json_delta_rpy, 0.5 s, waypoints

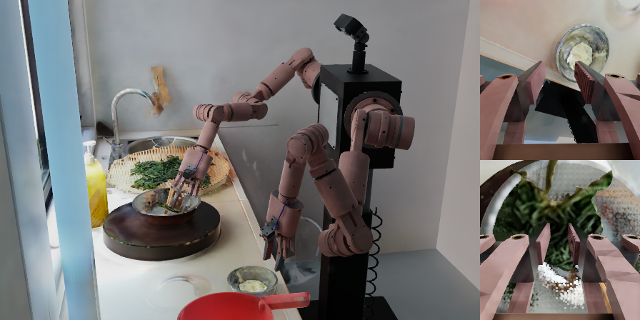R 543 95 100, 43 44 -79, 88 -41 25, 22. L 306 516 134, 12 -19 -97, 51 -83 23, 37. Camera 521 1713 844, -10 -93 -34, -99 11 0

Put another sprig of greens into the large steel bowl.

{"right": {"grip": 0.45}, "left": {"position": {"x": 0.1, "y": -0.2, "z": 0.2}, "grip": 0.47}}
